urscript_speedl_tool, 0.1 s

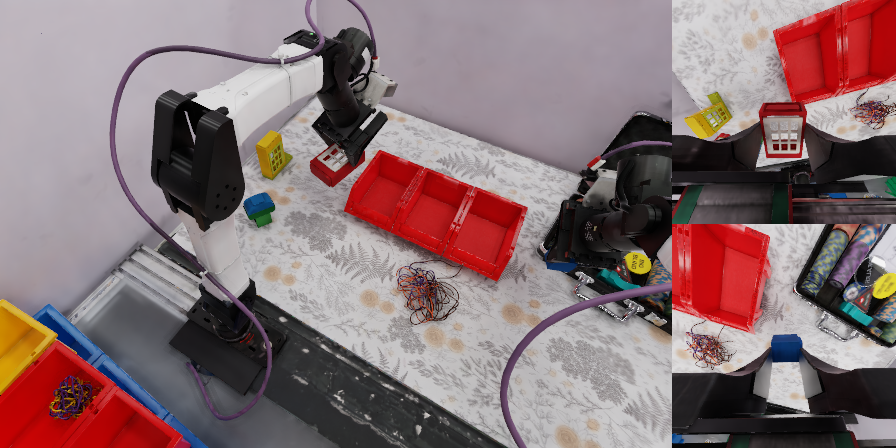R 410 565 332, 8 86 51, 98 1 -17, 38. L 19 525 560, 30 90 31, 68 2 -73, 64. Camera 706, 0 81 58, 100 0 0

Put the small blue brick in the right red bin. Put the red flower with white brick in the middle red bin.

speedl(in_tool([0.135, -0.186, -0.020, -0.22, -0.02, 0.39]), a=5) # right
rq_move(255) # right
speedl(in_tool([0.152, 0.130, 0.065, 0.09, 0.30, -0.26]), a=5) # left
rq_move(190) # left
